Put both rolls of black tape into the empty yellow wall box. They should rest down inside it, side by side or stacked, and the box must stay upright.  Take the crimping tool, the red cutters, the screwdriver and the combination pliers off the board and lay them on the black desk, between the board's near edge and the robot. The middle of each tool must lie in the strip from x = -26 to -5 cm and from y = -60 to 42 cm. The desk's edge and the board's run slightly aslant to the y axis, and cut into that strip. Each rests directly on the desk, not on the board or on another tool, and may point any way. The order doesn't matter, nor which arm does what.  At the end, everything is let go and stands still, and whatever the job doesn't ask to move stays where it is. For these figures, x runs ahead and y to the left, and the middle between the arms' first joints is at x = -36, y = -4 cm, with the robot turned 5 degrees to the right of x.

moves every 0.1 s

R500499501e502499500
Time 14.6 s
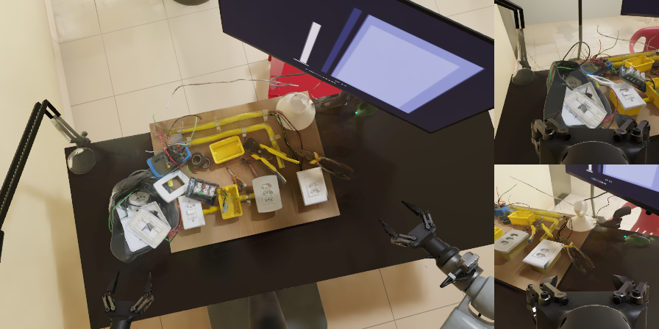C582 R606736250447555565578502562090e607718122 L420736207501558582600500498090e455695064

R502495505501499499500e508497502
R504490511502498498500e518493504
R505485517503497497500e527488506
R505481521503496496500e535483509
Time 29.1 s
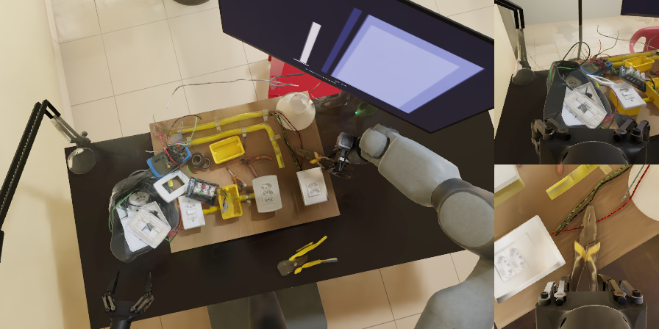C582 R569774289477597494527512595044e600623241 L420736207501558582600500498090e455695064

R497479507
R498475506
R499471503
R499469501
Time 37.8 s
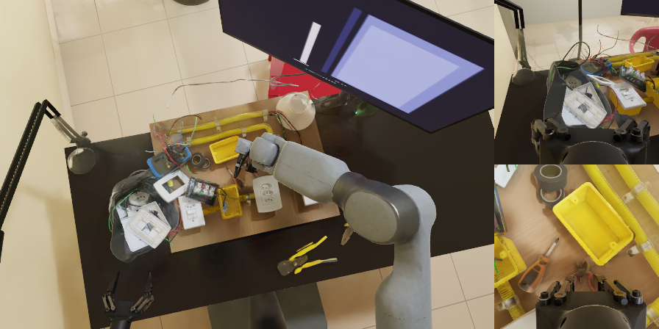C582 R500776290480598504528502596032e565633248 L420736207501558582600500498090e455695064

R500499500500500500469
R500499500500500500469
R500496502500496500490
R501493503500493500490
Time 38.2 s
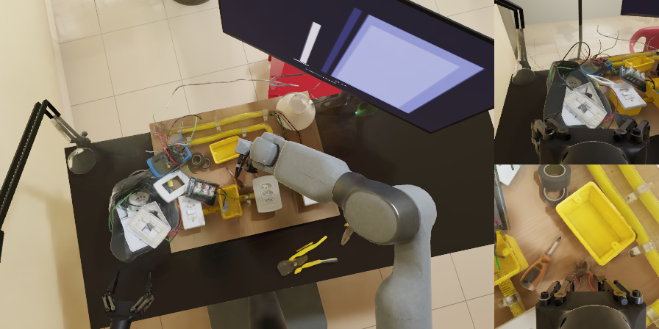C582 R500776290480598502526503597032e565633248 L420736207501558582600500498090e455695064

R502492505501487500490
R502493505501482500490
R503494504501483500490
R503494505501485500490
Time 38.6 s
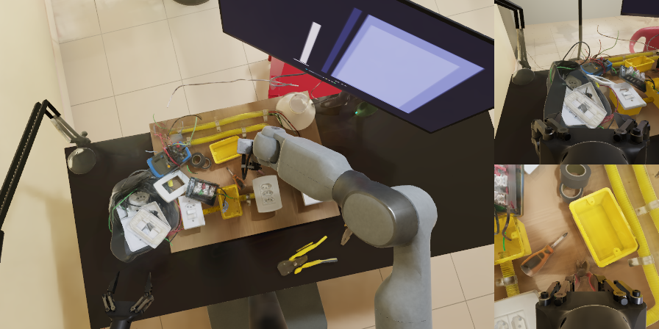C582 R501773290479598499504502600032e563630248 L420736207501558582600500498090e455695064

R502486503500492500490
R501478503e512490499
R499473502e515487498
R498473501
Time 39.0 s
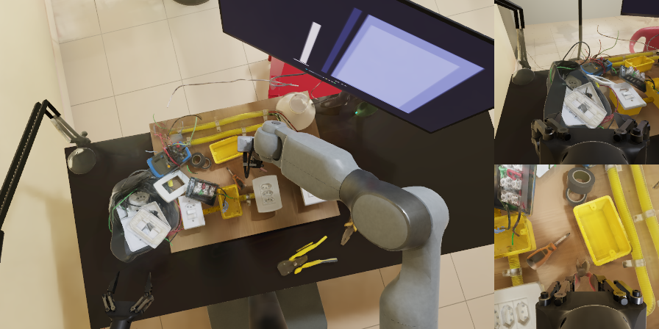C582 R502767291480598497496502600032e566627247 L420736207501558582600500498090e455695064

R499483501
R500492501
hold
hold
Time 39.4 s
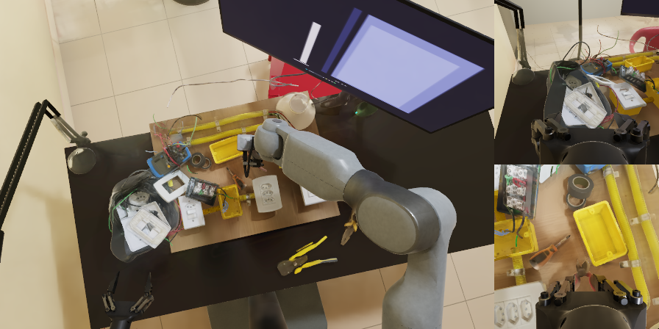C582 R501762291479598497497502600032e567623246 L420736207501558582600500498090e455695064

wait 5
R501491493500501500490
R502483486500503500490
R502472472500506500490
R504466461500508499490
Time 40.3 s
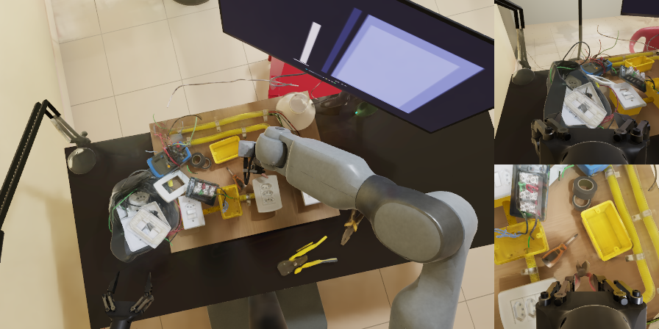C582 R503757286480598499502502600032e571618244 L420736207501558582600500498090e455695064

R505470448499508500490
R506476442500508500490e511461480
R508487435499508499490e502464480
R510494435500507498490
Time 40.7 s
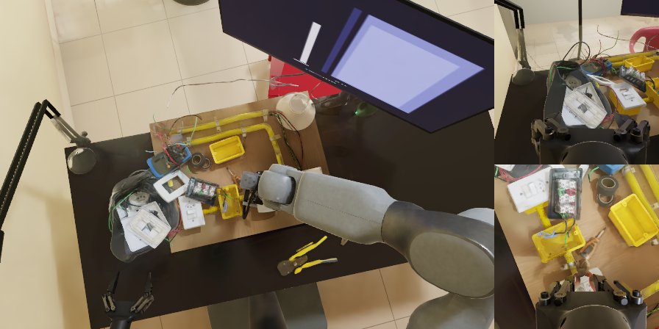C582 R505747261481598501517502598032e576603237 L420736207501558582600500498090e455695064

R510499434499507499490
R508500432499508499490e496483488
R508505434499508499490e489489493
R509511435499508498490
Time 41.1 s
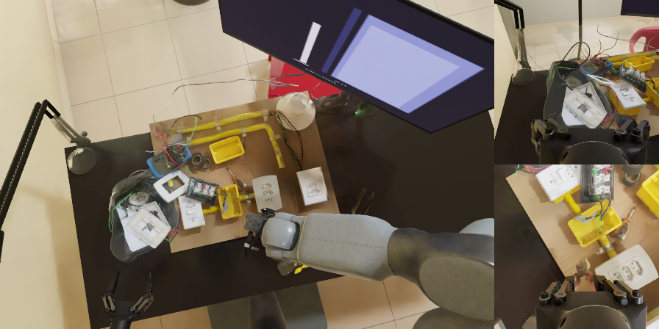C582 R508748237482598503531502595032e575600235 L420736207501558582600500498090e455695064

R509527441499508498490
R508539445499508498490e483542526
R508551455498508498490e486562533
R505556461496508499490
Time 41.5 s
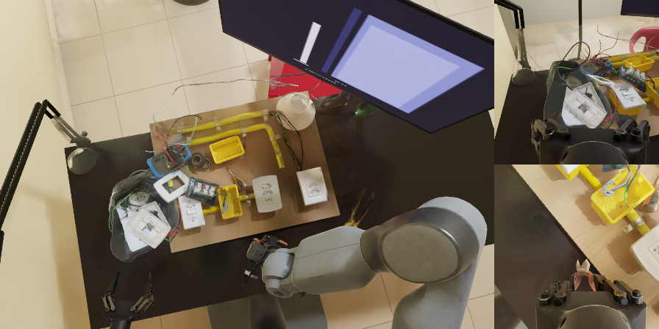C582 R510763220484598506542501591032e569614242 L420736207501558582600500498090e455695064

R505550473497506499490
R504541480498504498490e498556517
R503529489e510548513
R500522491
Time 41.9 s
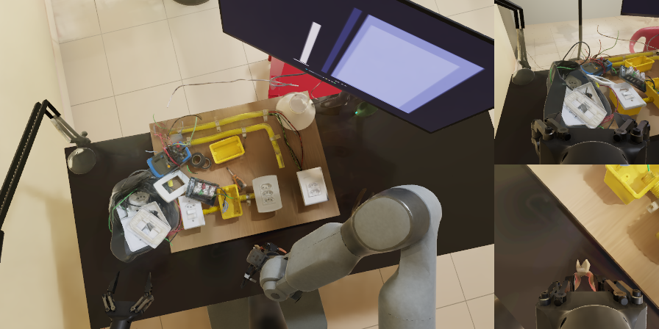C582 R511778214486599505546502589032e567632248 L420736207501558582600500498090e455695064

R500512497499501500515
R500505499500501500515e504508502
R501502500500500500513e504505501
R501501499500500500505
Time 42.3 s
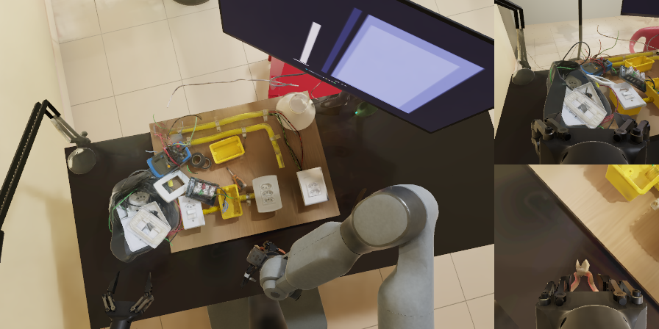C582 R511779214486599505547502588045e568636249 L420736207501558582600500498090e455695064

hold
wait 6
R500490501
R499480501499501500500
R495466513498505502500e531478496
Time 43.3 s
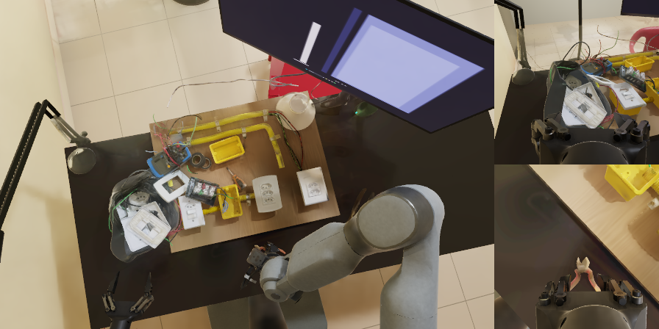C582 R512775214486599504548503588046e571632248 L420736207501558582600500498090e455695064

R492457524498508503500e540472492
R487456539497511504487
R483458547497511504487
R481470560498513504491
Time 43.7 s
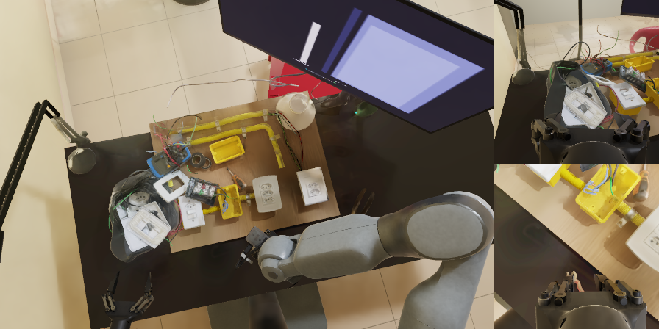C582 R509761224484599500557509581036e583623245 L420736207501558582600500498090e455695064

R480481564497514504500
R481492566497514503500
R480496565497513503500
R481501562496512503500
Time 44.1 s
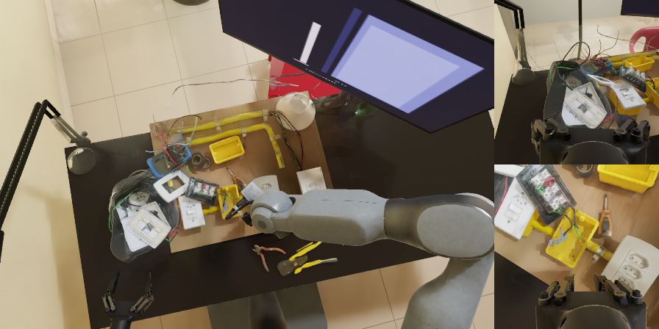C582 R501756251479598498572517568034e585623245 L420736207501558582600500498090e455695064

R481503562496512503500
R482506558497511502500
R482507554497510502500
R486508541498507502500
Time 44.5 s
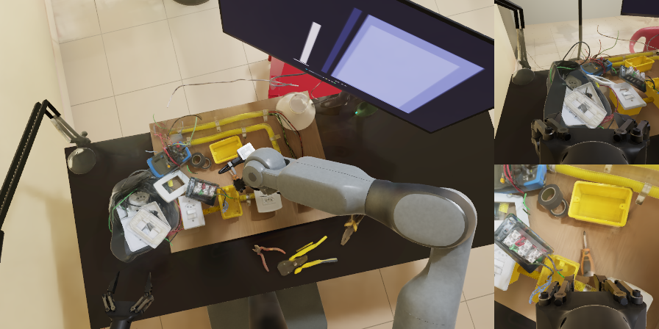C582 R495758273476597496580522556034e580629247 L420736207501558582600500498090e455695064

R489508532499506502500
R494505514499503501500
R497502504
R498499499
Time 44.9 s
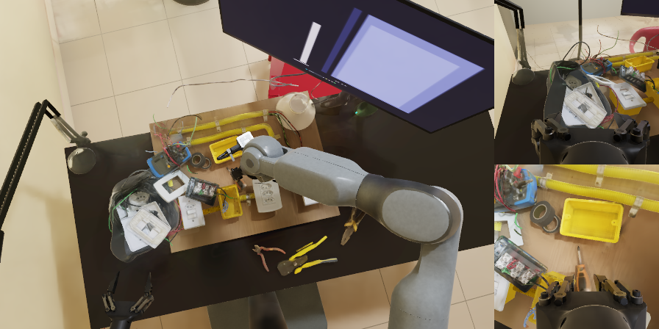C582 R493760279475597497582523552034e577633248 L420736207501558582600500498090e455695064

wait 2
R496510499499497501500
R493522499499494501500
R494531498499496500500
R493533497
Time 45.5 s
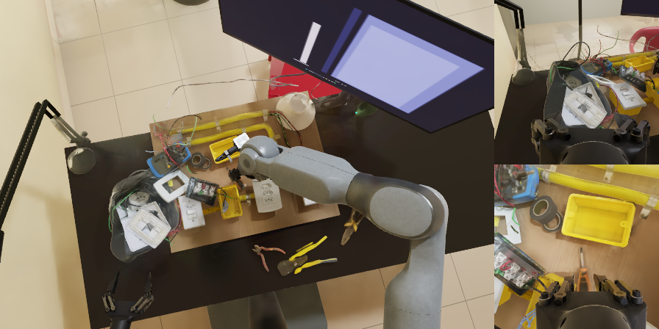C582 R490768279474596494579525556034e574638249 L420736207501558582600500498090e455695064

R494527497
R495522497
R498512499500500500466
R500505500500500500466
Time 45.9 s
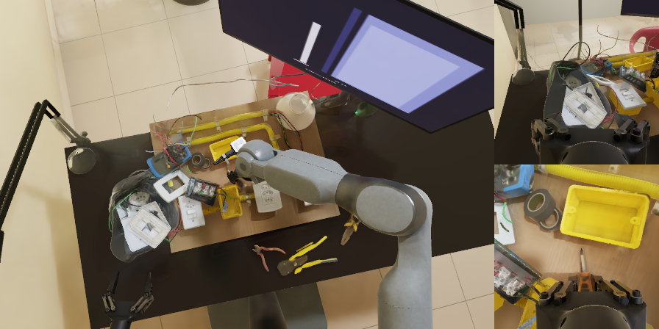C582 R488775278474596494579525556021e571644250 L420736207501558582600500498090e455695064

R500501501500500500477
R500500502500500500482
R501500501500500500482
R501500500500500500482
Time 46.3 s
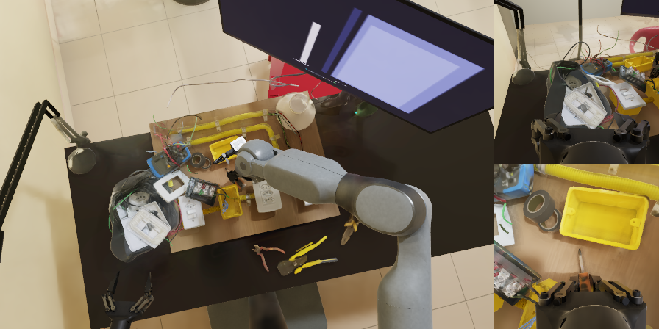C582 R488775278474596494579525556019e571643250 L420736207501558582600500498090e455695064

R503496500500497500490
R505492499500494500490
R505489501500493500490e495481498
R504487502501493500490e486472497
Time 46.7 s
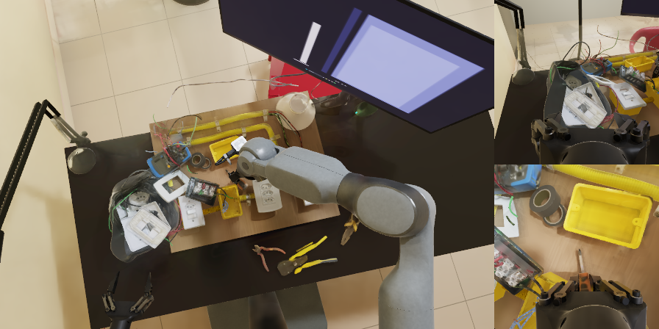C582 R490773277474596491574526562019e571639249 L420736207501558582600500498090e455695064

R504481503502495499490
R501475503
R499474502e492470494
R500475502
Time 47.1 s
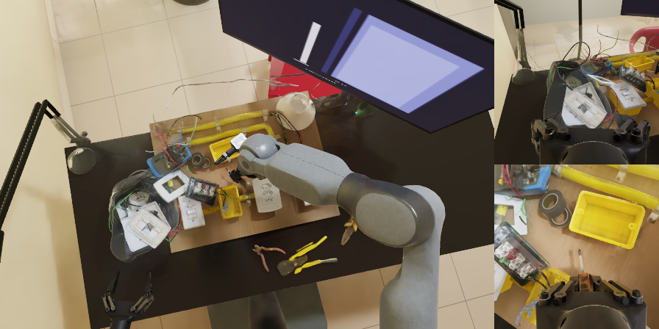C582 R490765277474596491573525564019e567630248 L420736207501558582600500498090e455695064

R500484502
R500493502
hold
hold
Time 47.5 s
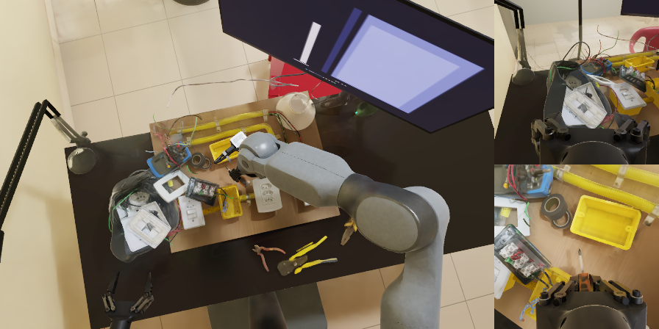C582 R491762278475596492572525564019e566626247 L420736207501558582600500498090e455695064

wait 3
R502491496499499500490
R504483493499498500490
R517481482501493500490
R527484469501489500490
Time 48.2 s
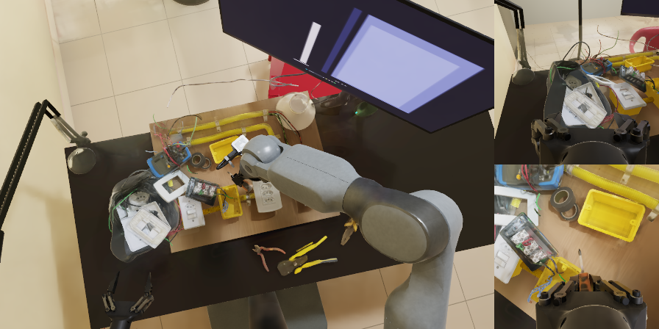C582 R492757274475596490569525568019e566619245 L420736207501558582600500498090e455695064

R537491458500485500490
R539493456500482500490
R540496453499482500490e520475487
R538497453499483501490e512472485
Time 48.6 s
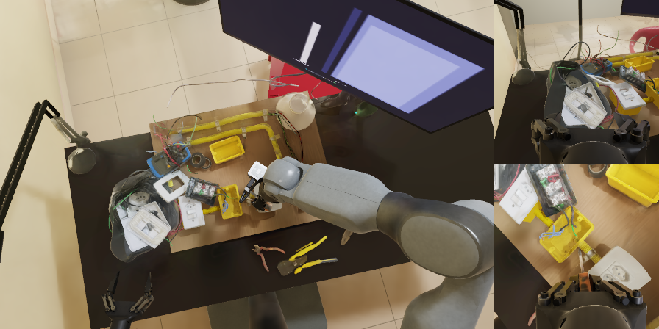C582 R507755255478596484550526583019e577611241 L420736207501558582600500498090e455695064

R541501453500482500490
R540504452500482500490
R538513454500482500490e504490494
R535521455499482500490e495497499
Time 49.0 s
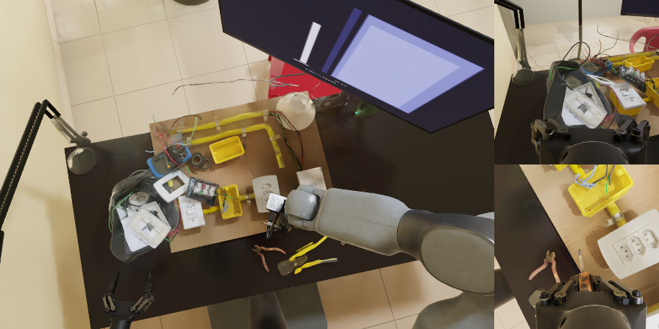C582 R522757237482596480527525593019e581604237 L420736207501558582600500498090e455695064

R531534463499482499490
R523543470499484500490
R517541478499488499490
R513533482499491499490
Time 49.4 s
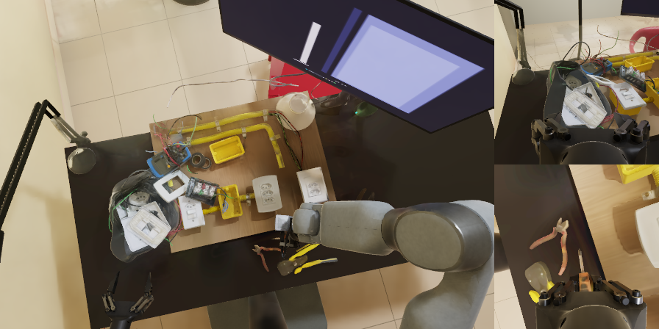C582 R532771224488596476505525597019e577612241 L420736207501558582600500498090e455695064

R505524492499495500490e502525511
R503520496e507523509
R499511499500501501515
R499504499500500500515
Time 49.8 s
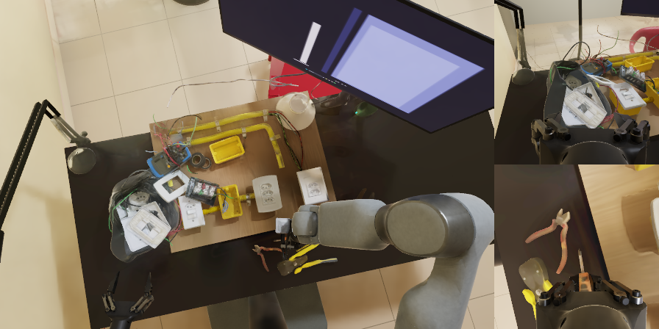C582 R534779222489596475501525597019e577619245 L420736207501558582600500498090e455695064

R498501500500500500513
hold
hold
hold
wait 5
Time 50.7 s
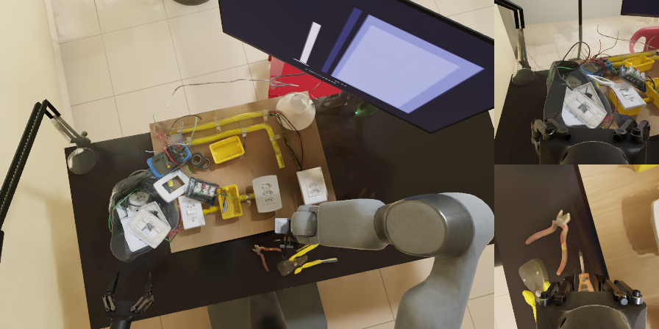C582 R533779222489596475501526597033e577620245 L420736207501558582600500498090e455695064

R500488500 L504500510497498499460
R500476500 L508500520495495497460
R504458506502501501500 L516496537493493495460
R508447513504502501500 L520498545490491494466e358449540
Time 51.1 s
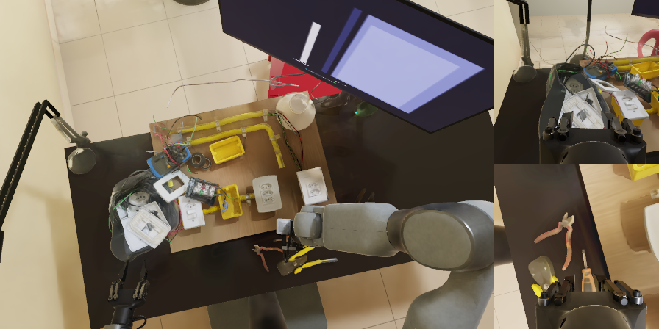C582 R534768223489596476501524597033e581610239 L422735216498561579600495507044e440697071

R512440519505504502500 L527506551484490493478e344453581
R513437522506504502500 L533511557479487492488e362478622
R521444532507504502500e527451453 L532512561475485492500e395507650
R526452541508504502500e523459455 L528514561472484493500e433527665
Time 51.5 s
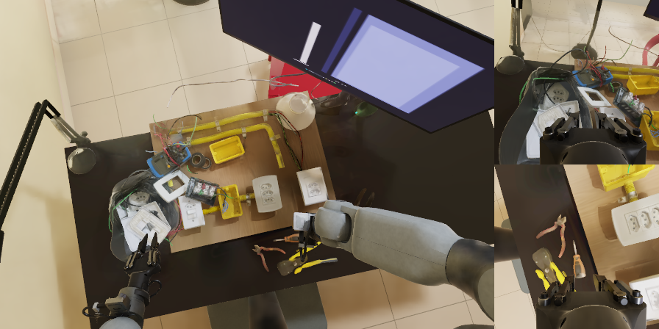C582 R541746232487598483505518598033e593592225 L433735235498570571596482521027e406694097

R535469550508505501500 L524512563470484495500e467536671
R536482555507505502500 L525507568471484495500e485525675
R539493556506505502500 L530503575472485495500e480481676
R540497556506505502500 L532500579473486494500e481446669
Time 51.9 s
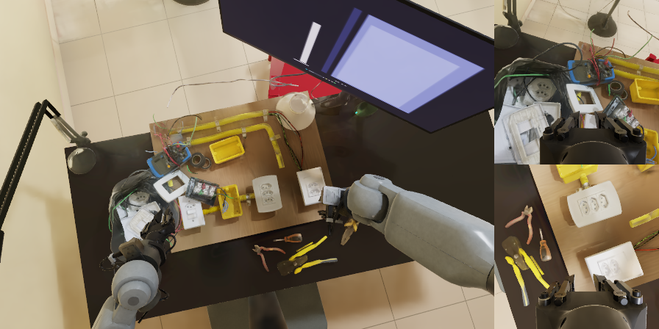C582 R556740253484599493510509599033e601588217 L442740253498586552589478541027e400701141

R539500552505505501500 L526507577473484495500e494433652
R538500550505505501500e531519501 L518514575473481495500e512436634
R530501538503503501500e532520500 L509523566477481496500e527455604
R521501528502503502500 L501529552483483497500
